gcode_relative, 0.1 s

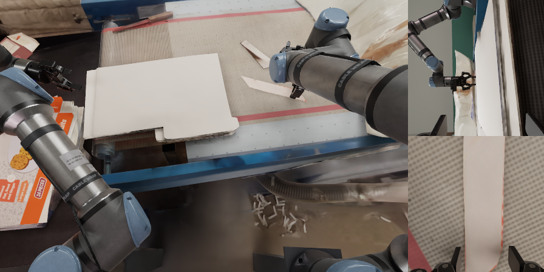R 625 -313 21, 0 -1 -100, 96 -27 1, 56. L 613 513 63, -17 -98 -8, 2 8 -100, 88. Camera 73 -6 760, 42 4 -90, 4 -100 -2

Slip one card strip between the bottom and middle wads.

T1 G91 G1 X0.0 Y0.0 Z0.0 A0.0 B0.0 C0.0 S56.5
T2 G91 G1 X0.0 Y-0.1 Z-1.2
